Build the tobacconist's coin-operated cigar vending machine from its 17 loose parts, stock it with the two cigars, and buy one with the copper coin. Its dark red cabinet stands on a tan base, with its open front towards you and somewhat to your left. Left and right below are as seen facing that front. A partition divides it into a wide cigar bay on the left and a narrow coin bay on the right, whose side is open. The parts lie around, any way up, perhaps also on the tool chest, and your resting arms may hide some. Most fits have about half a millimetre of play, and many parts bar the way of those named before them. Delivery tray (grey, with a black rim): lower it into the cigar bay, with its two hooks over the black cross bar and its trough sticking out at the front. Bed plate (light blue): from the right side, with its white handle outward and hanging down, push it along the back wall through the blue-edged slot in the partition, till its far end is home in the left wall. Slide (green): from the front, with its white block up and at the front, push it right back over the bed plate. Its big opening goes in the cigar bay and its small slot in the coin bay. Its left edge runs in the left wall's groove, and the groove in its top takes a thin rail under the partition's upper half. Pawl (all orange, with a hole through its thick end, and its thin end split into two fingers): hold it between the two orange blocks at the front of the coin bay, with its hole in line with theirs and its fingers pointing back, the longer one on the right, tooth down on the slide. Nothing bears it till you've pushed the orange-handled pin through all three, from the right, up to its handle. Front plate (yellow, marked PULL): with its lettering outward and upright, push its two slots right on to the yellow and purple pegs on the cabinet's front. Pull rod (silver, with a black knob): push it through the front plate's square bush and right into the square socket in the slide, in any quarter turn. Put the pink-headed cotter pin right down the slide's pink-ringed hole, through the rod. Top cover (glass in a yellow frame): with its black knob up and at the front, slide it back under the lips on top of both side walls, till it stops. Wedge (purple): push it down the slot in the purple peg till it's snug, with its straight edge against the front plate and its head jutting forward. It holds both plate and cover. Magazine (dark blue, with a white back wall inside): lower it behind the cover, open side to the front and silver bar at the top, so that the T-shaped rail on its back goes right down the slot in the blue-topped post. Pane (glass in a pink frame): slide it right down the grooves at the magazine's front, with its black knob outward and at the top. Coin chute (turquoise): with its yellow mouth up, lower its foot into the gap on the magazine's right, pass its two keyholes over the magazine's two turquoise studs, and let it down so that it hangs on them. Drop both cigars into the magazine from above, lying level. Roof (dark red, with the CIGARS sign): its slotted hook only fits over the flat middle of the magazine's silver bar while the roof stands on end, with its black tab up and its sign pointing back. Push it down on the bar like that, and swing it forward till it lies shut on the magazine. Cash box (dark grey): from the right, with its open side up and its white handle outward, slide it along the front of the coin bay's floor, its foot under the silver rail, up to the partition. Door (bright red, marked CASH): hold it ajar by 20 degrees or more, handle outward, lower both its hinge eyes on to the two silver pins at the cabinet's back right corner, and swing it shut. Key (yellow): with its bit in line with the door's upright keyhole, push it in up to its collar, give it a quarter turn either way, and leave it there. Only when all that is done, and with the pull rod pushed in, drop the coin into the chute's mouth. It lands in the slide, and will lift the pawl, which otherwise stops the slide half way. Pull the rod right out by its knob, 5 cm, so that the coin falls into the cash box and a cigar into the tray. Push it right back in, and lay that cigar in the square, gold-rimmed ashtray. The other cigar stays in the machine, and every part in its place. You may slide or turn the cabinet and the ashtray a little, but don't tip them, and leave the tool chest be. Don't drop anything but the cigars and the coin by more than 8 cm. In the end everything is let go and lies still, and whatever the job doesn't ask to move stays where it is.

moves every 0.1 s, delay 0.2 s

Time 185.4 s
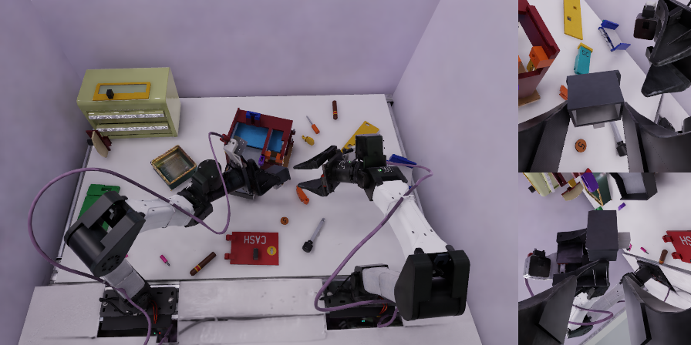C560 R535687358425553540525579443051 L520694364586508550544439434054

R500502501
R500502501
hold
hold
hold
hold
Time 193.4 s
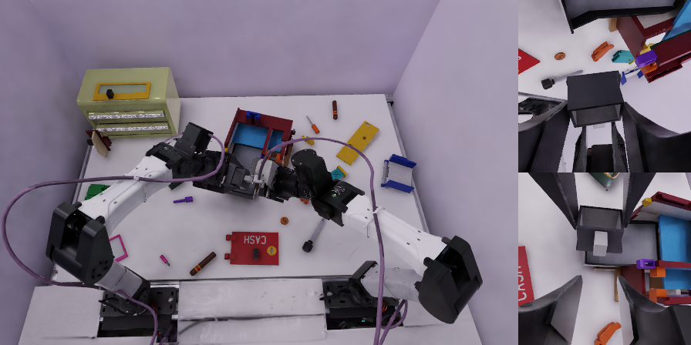C560 R509692355423549541524463590038 L494698362548583529522457588054

R488504503494501504500
R489503503496500504500
R489502502497500504500
R490501502498499504500
R490500501498499503500
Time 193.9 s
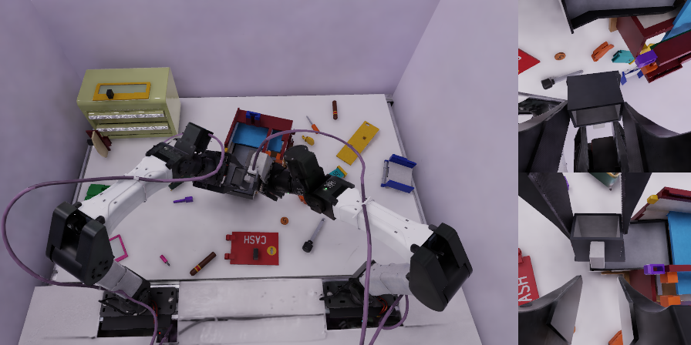C560 R506695358423550540529472592038 L494698362548583529522457588054

R491501501499499503500
R492500500498499503500
R494499499499500503500
R496499499
R496499499
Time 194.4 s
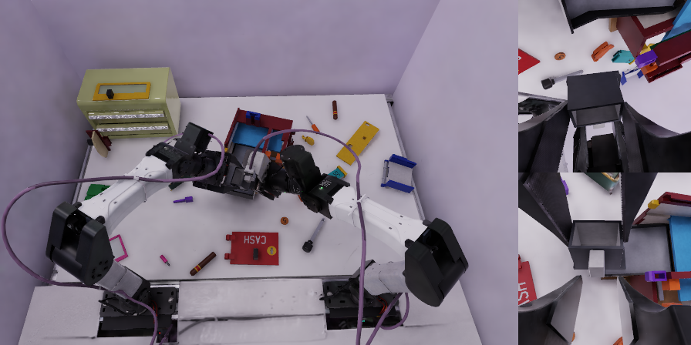C560 R504696358422549539529472592038 L494698362548583529522457588054

R497501499
R498501499
R498502499
R499502498
R499503498
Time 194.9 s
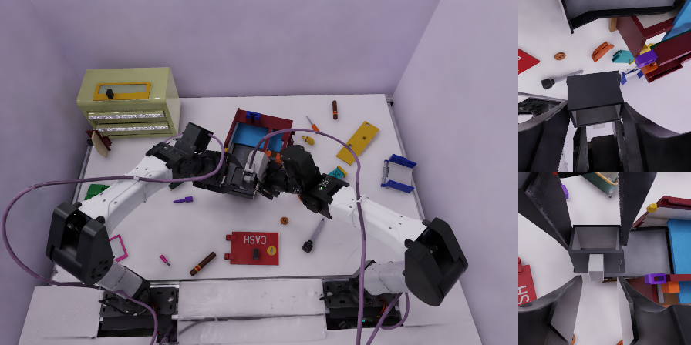C560 R503695358422548540530472591038 L494698362548583529522457588054

R500502498
R500502499
R501503499
R501502499
R501502499
R501502499
R501502499499499499463
R501502499499499499463
